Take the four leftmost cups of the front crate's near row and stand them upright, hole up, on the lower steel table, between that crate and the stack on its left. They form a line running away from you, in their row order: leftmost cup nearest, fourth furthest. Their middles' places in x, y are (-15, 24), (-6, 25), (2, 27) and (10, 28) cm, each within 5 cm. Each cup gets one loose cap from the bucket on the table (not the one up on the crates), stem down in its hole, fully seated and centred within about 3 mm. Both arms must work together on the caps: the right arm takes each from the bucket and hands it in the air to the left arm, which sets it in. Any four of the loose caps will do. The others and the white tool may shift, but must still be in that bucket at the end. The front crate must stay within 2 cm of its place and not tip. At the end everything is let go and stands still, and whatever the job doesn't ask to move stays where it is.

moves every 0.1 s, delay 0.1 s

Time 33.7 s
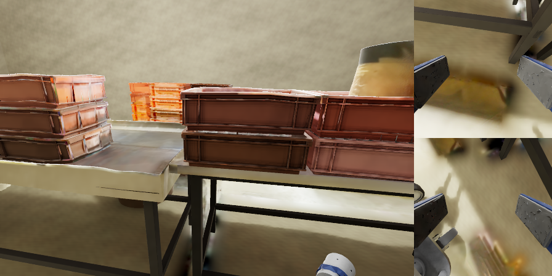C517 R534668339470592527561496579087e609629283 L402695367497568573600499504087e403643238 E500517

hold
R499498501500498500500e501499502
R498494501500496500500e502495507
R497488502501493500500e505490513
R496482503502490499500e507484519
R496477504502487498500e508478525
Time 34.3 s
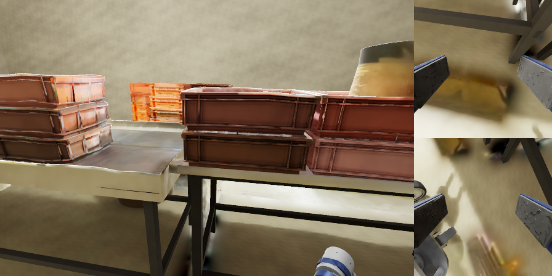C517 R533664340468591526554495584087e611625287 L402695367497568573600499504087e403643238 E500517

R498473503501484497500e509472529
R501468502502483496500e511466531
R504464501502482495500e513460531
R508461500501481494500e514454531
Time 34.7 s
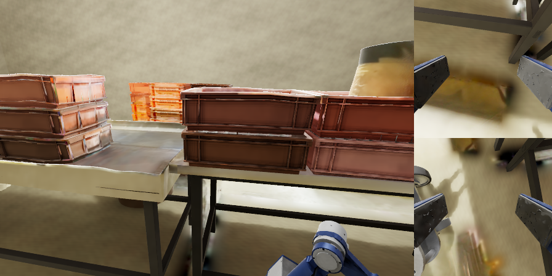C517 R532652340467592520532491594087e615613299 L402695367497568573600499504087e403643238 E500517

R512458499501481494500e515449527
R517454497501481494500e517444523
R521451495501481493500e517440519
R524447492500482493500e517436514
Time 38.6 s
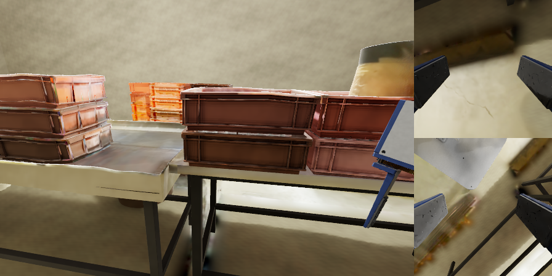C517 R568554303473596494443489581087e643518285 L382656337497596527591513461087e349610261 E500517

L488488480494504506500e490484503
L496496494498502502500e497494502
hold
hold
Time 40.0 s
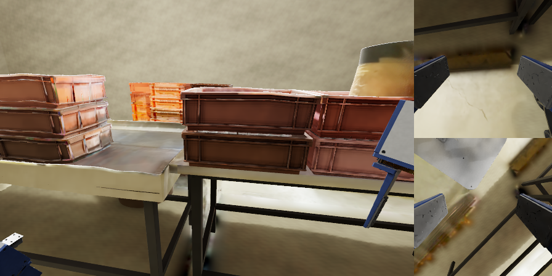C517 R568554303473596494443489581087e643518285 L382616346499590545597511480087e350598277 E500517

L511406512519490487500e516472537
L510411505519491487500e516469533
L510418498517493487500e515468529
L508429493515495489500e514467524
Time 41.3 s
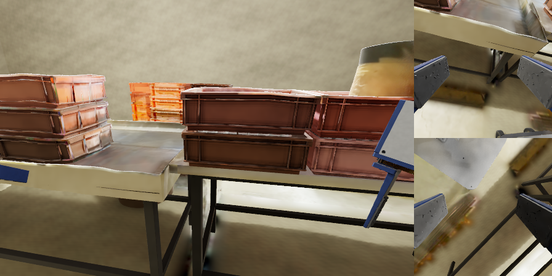C517 R568554303473596494443489581087e642518285 L389555346511560579598483499087e361574300 E500517

R503490503500499500460 L503489502496500501460
R503488503500500500460 L504486502496500501471
R504488503500500500464 L503486501496500501484e490475494
R504488503500500500481 L503486501496500501493e488476492
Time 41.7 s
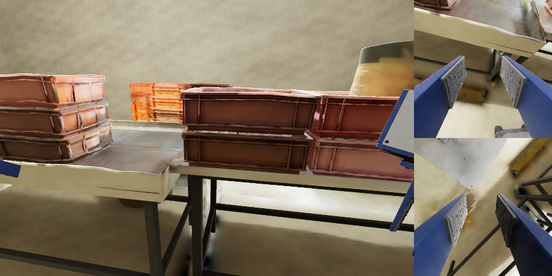C517 R570550304473596493443490581029e641516285 L391551347511564576599483500040e361567301 E500517

R504488503500500500493 L503486502496500501500
R503488503 L503486502496501501500
R503490502 L502489501496501500500
R503489502 L502488501496500500500
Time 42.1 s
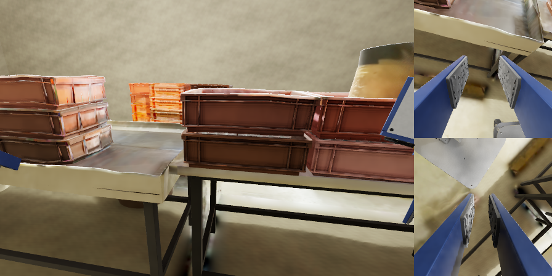C517 R571546305473596494442489581017e640515285 L391547348510569572599484501036e358558299 E500517

R503488503 L503487502496500501500
R504486504 L504485502496500501500
R504486504 L504485502495500501500
R504486503 L503485502495500501500
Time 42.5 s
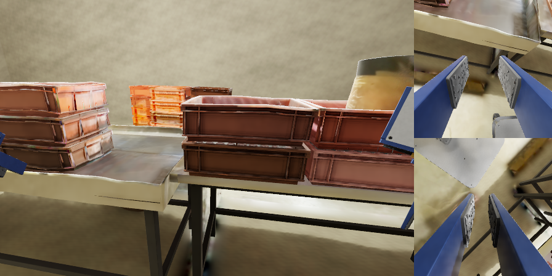C517 R570550304473596494444489582016e640518282 L391551350511573567599485499036e357559302 E500517

R504486503 L503485502496501501500e499475499
R504486503 L503485501496501501500e498475499
R503489503 L502488501496500501500
R503489503 L503487502496500501500
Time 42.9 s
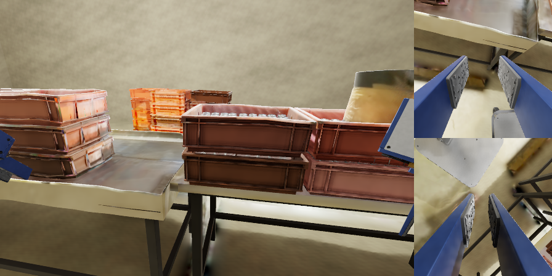C516 R572553307473596494444489582016e642518282 L393553352511577562599487499036e358557304 E500517

R504488503 L503486502496500501500
R504486503 L503485501496500501500
R504486503 L503485502495500501500
R504486503 L503485502495500500500
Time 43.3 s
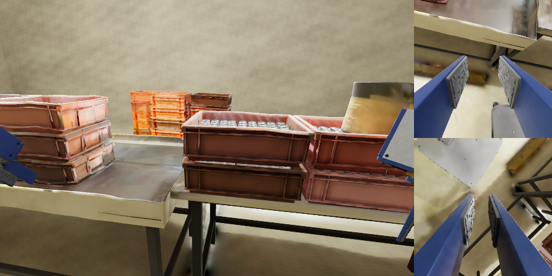C516 R575556308473596494444489582016e645519281 L396555353510582557599488500036e362557306 E500517

R504486503 L504485502495500500500
R503486503 L504485502496501501500
R503488503 L503487501497501501500
R503489503 L502488501496500501500
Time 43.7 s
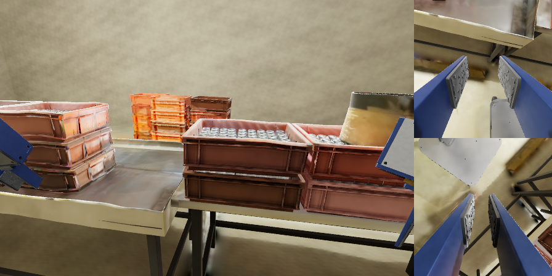C516 R577559308473596494444489582016e648521281 L397558352509585552599489501036e366557306 E500517

R503489503 L504488501495499500500e506481503
R504486503 L504484502496500501500e495475498
R504486503 L503485502495501501500
R504486503 L503485502495501501500
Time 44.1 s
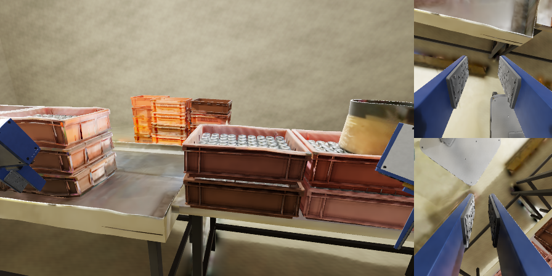C516 R577561310473596494444489582016e647522281 L397560355508589546600490501036e371558313 E500517

R504486503 L503485501496500501500
R504486504 L503485501496500501500
R503489503 L502488502496500501500
R503489502 L503488502496500500500
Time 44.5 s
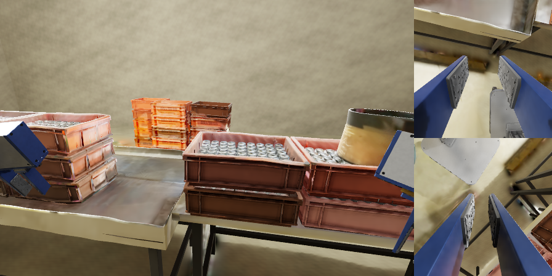C516 R578567314473596494444489582016e648527283 L398566357507591540600492501036e373561316 E500517

R504488503 L503486502496500500500e532489512
R504486503 L503485502495501501500e531486512
R503487503 L505486501495501501500
R504486504 L504485501496500501500
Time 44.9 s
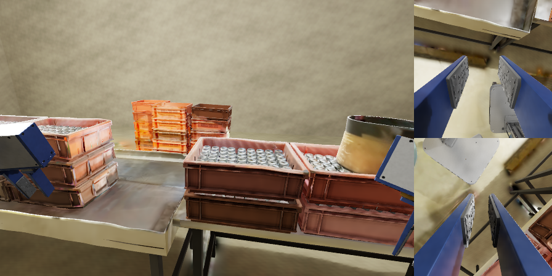C517 R582568313473596494444489582016e652527281 L401566355506594533600493501036e383560316 E500517

R504486503 L504485502496500501500
R504487503 L503485502495500501500
R503489503 L502487501496500501500
R503489503 L502487501497500501500
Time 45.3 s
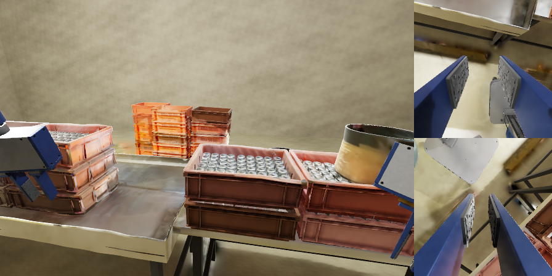C518 R582574310473596494444489582016e652531276 L401572351505596527600495502036e384563312 E500517

R503488503 L503486502496501500500
R504486503 L504485502495501500500
R504486503 L503485502495500501500
R504486503 L503485502496500501500
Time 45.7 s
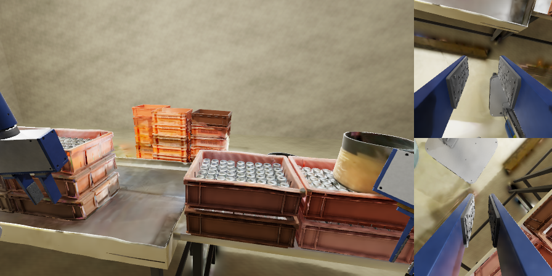C517 R583575314473596494443489582016e653530279 L402572353504598521600495502036e384561314 E500517

R504486503 L503485502496500501500
R504486503 L503485502495501501500
R503489502 L503487501496501501500
R503489502 L503487501497500501500
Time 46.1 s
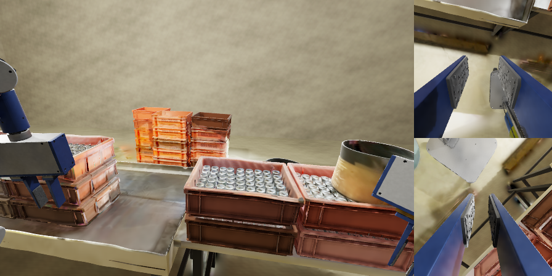C517 R586578316473596494443489581016e655532280 L404574354502599515600497502036e388560315 E500517

R503488503 L506487501495499500500
R504486503 L503485502495500501500
R504486503 L503484502496500501500e494475499
R504487504 L504485502496501501500e493474499
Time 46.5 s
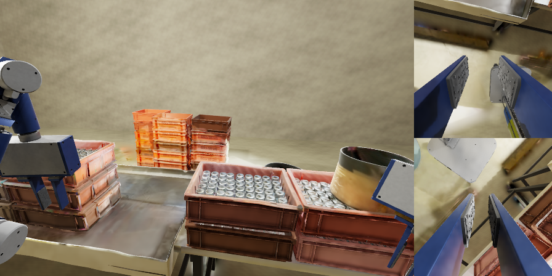C517 R586581317473596494443489582016e655533278 L404577355501600508600498502036e395562317 E500517

R504486503 L503485501495501501500
R504486503 L503485501495500501500
R503488503 L503487502497500500500
R501494501 L501493501
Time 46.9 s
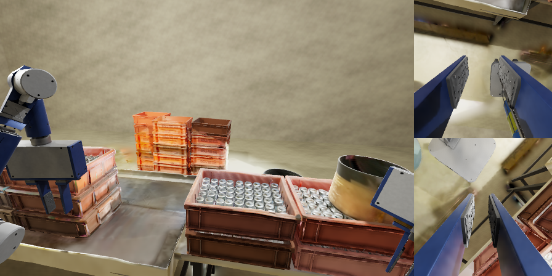C518 R588591322473596494444489582016e656542281 L406587361500600501600500501036e394568322 E500517

L500498500
hold
hold
E442644
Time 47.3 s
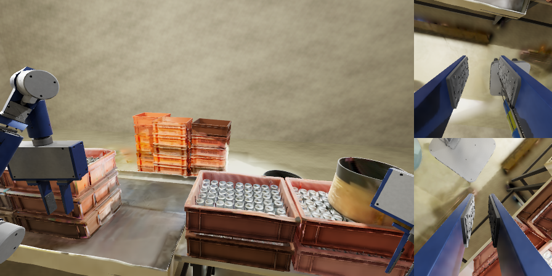C516 R585588320473596494443489581016e653538279 L403584357501600501600499502036e391564317 E499521

E442644
E479599
E499528
hold
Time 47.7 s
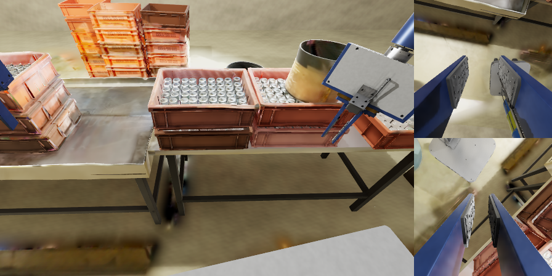C545 R571584330475596489429489570016e646533302 L386579333500600501598499520036e381559293 E489545

hold
B505500500
B510500500
B515500499
B518500499
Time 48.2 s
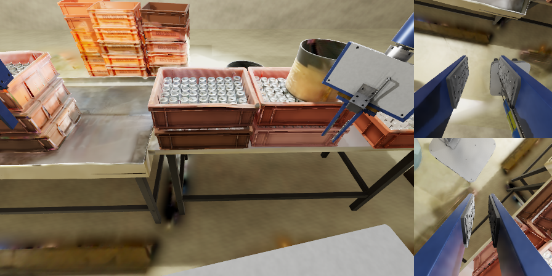C545 R571581326475596489430489570016e646531297 L386577330500600501598499519036e381557290 E489546

B519500499
B519501499
B519501499
B519501499
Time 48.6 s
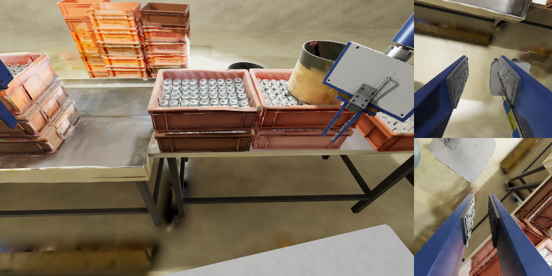C546 R570582331475596489429489569016e645532304 L384578333500600501598499521036e380558293 E489546

B519501499
B519501499
B519501499
B519501499
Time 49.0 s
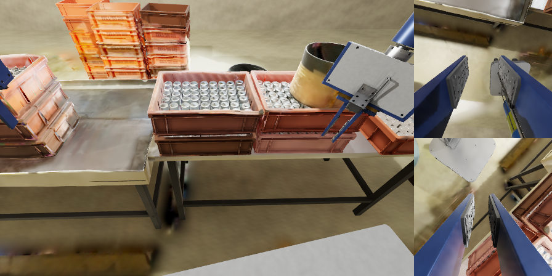C545 R568578331474596490431489571016e642528302 L382574338500600501598499518036e377554298 E489546

B519501499
B519501499
B520501499
B520501499
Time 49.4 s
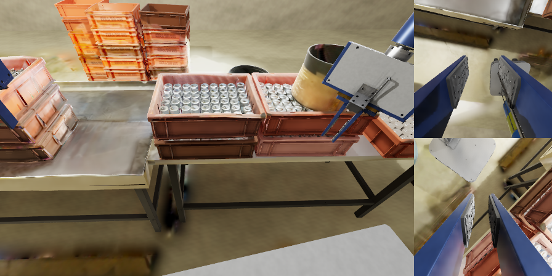C545 R573577332475596489429489569016e647526304 L387572334500600501598499521036e382552293 E489546

B520501499
B519501499
B519501499
B519501499
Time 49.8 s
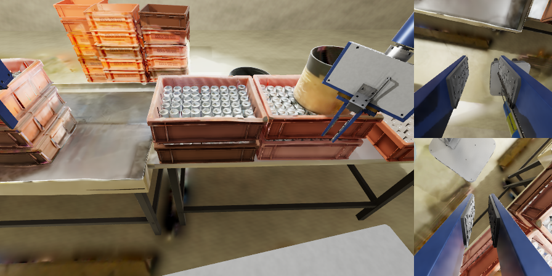C545 R569578330475596489428489569016e643528304 L383573332500600501598499521036e379553291 E489546

B519501499
B519501498
B519501498
B519501499
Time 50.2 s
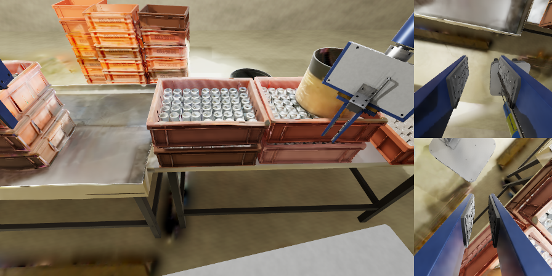C546 R572581332475596489429489569016e646530305 L386576334500600501598499521036e381556294 E489546

B519501499
B519501499
B519501499
B519501499
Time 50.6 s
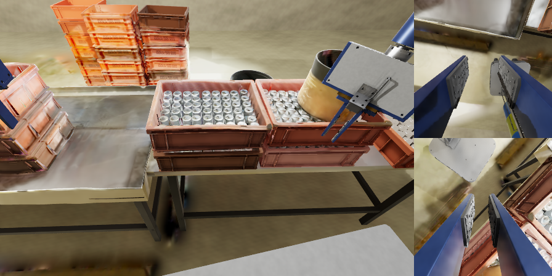C545 R570579332475596489428489568016e645529306 L384575331500600501597499522036e381555290 E489546

B519501499
B519501499
B519501499
B519501499
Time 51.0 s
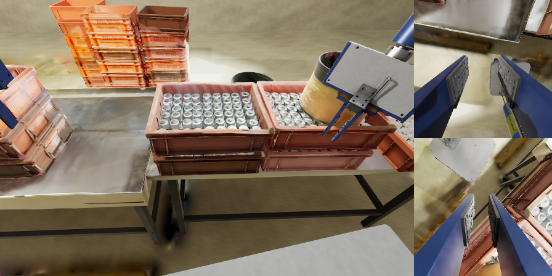C546 R573580329475596489429489570016e648530301 L387575332500600501598499520036e383555291 E489546

B519501498
B519501499
B519501499
B519501499
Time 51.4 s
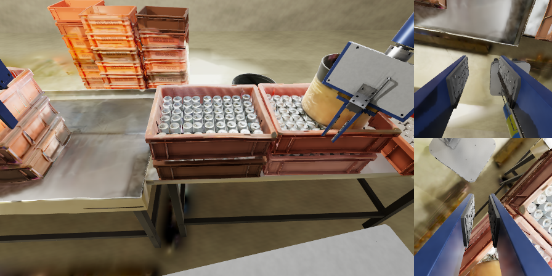C545 R572577330475596489429489570016e646527303 L386572333500600501598499520036e382552292 E489546

B519501499
B519501499
B519501499
B520501499
